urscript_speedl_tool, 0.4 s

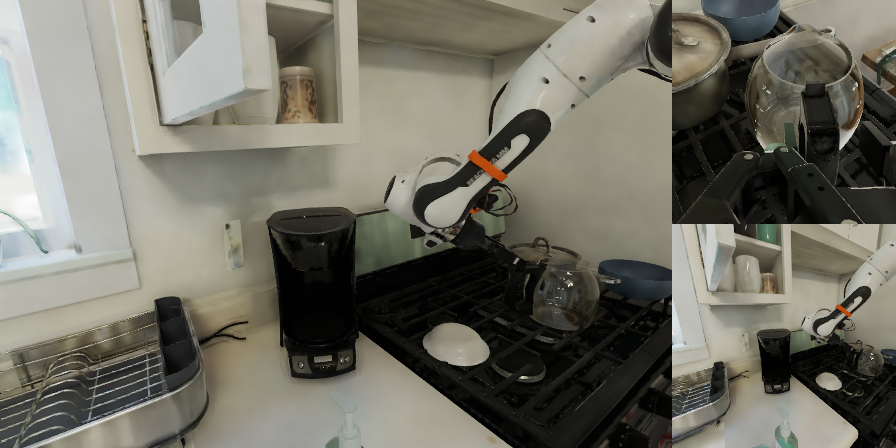R 409 273 730, 86 52 0, 0 0 -100, 50. Camera 465, -1 23 97, 100 4 0

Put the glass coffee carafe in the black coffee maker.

speedl(in_tool([-0.001, 0.000, 0.087, -0.01, 0.00, 0.00]), a=5)
rq_move(110)
